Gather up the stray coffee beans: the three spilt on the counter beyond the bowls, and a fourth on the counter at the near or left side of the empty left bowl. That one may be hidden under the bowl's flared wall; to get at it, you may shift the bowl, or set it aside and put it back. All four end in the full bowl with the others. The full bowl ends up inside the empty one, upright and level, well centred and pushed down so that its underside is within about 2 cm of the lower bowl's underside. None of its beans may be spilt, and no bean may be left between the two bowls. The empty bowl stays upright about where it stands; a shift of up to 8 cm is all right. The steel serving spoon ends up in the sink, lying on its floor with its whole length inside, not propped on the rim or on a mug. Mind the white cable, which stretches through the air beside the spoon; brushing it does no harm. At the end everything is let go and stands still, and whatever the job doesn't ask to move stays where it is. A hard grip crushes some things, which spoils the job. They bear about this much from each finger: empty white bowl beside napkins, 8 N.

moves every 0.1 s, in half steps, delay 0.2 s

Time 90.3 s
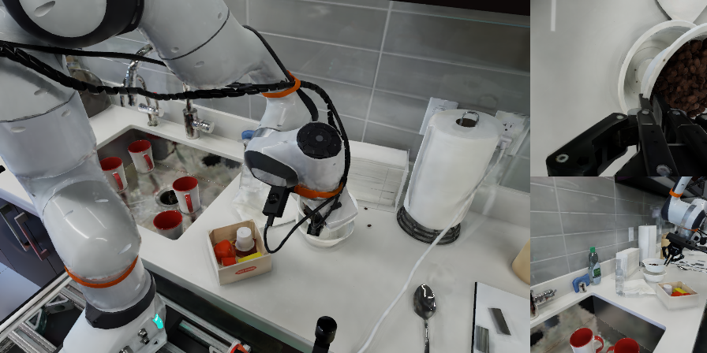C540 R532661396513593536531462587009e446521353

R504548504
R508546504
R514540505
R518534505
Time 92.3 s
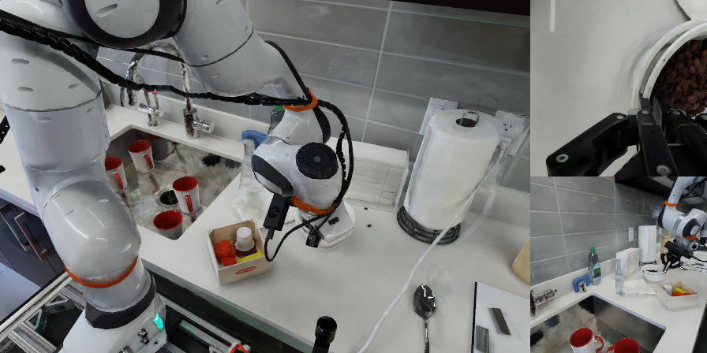C540 R532671397513592536531462587009e454524361

R498504498
R498504498498500502516
R498504498498500502516
R498504498498500502516
R496504498498500502508
R496504496
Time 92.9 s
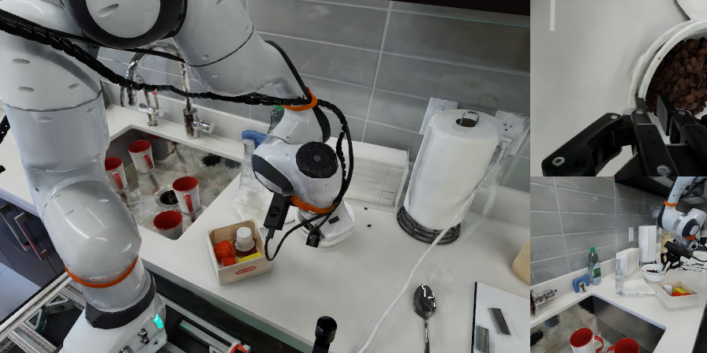C540 R533671398513592536531462587025e454524361

R496502496
R496502498
R494502498
R496502498
R496502498
R496502498
R493480490500502502506
R491458482500502502506
R516444491494498502505
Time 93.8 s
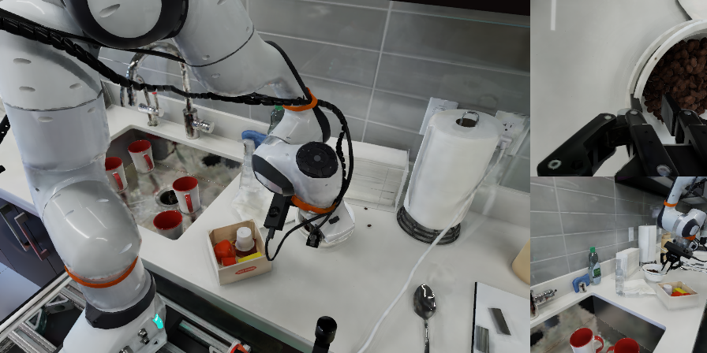C540 R533671398513593535530463588027e454524361

R538434504488496505500
R549432515488494505500
R563450525488494507500
R573470524486494509500
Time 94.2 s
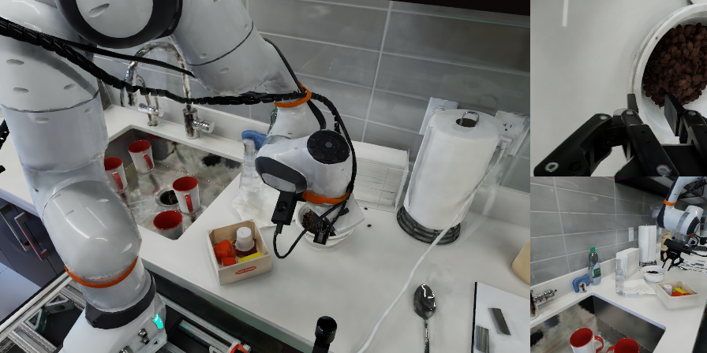C540 R537667396511595529528469591032e454524360

R583490522484494509500
R567500512486496509500
R567510520484496509500
R570512528480494509500
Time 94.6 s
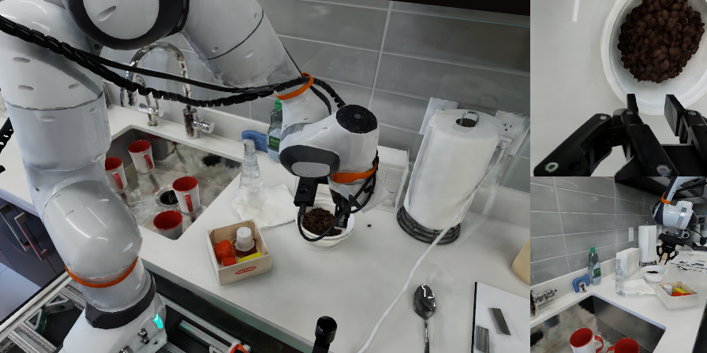C540 R547663400509597523525476594032e456525362

R576510538478492509500
R575510554478492509500
R570510564476492509500
R566510571476494509500
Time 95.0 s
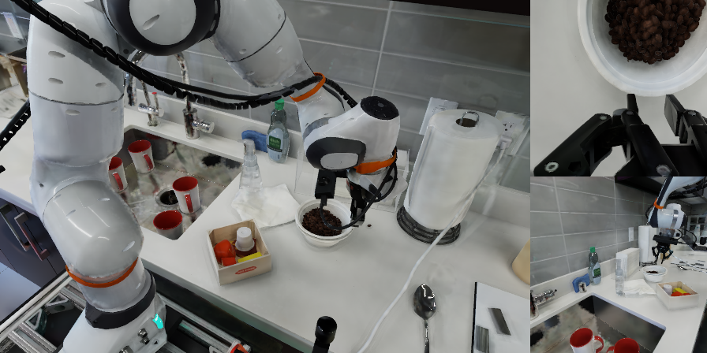C540 R558666406505599513520486597032e464532370

R549504549482496507500
R546522538484498505500
R543540524486498505500
R537536512488500505500
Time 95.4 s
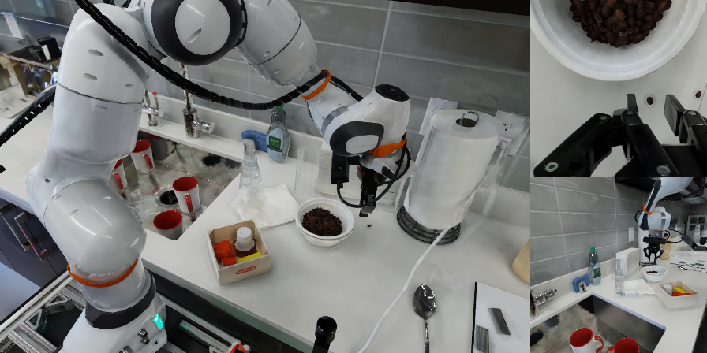C540 R564669416502600505517494598032e470539379

R530542504492502504500
R524538499494502504500
R520534497
R518526497
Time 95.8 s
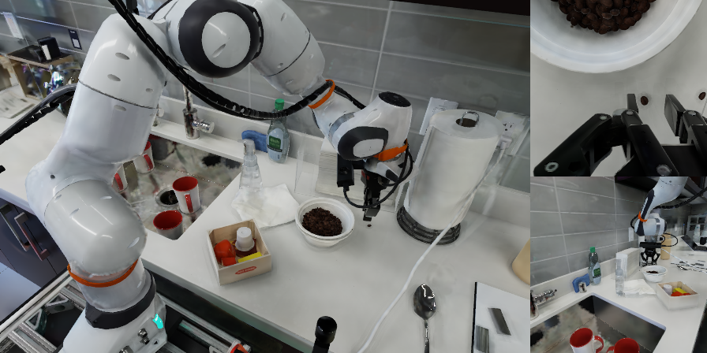C540 R568677419501600500515500599032e475546384

R518516499
R516508499504504502500
R516504501504506500500
R514502503506506500500
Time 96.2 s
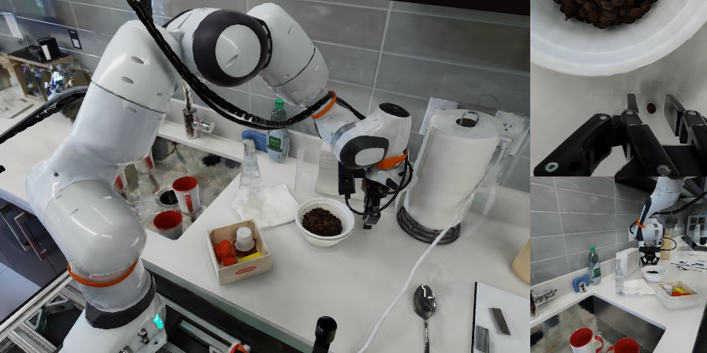C540 R569684418500600497514503599032e478551387

R512500503506504500500
R512498505506504502500
R512498503506504502500
R512504503506504502500
